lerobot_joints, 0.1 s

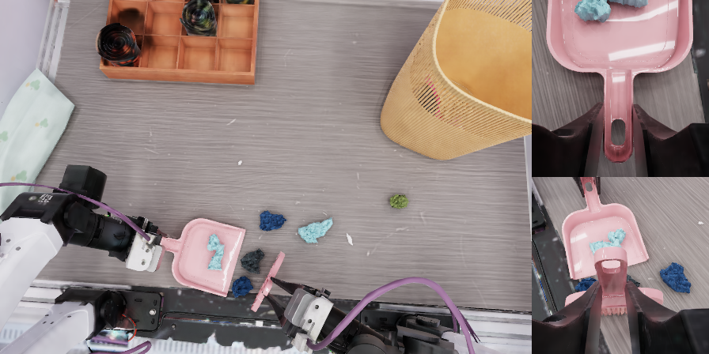R joints 83 45 17 12 18 5, 81 -16 147, 40 88 -26, 91 -42 -1, 22. L joints 1 73 35 -64 45 108, 140 211 53, -15 -71 -69, -98 20 0, 25. Camera 161 -1 751, 18 1 -98, 7 -100 0
{"right_j1.pos": 83.2, "right_j2.pos": 44.9, "right_j3.pos": 16.6, "right_j4.pos": 12.4, "right_j5.pos": 18.2, "right_j6.pos": 5.3, "right_grip.pos": 25, "left_j1.pos": 1.2, "left_j2.pos": 73.4, "left_j3.pos": 35.0, "left_j4.pos": -64.1, "left_j5.pos": 44.8, "left_j6.pos": 108.0, "left_grip.pos": 29}

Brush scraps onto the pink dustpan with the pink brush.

{"right_j1.pos": 80.3, "right_j2.pos": 49.0, "right_j3.pos": 19.0, "right_j4.pos": 15.6, "right_j5.pos": 11.0, "right_j6.pos": 2.8, "right_grip.pos": 0, "left_j1.pos": 1.4, "left_j2.pos": 72.3, "left_j3.pos": 33.9, "left_j4.pos": -64.3, "left_j5.pos": 44.9, "left_j6.pos": 108.4, "left_grip.pos": 0}
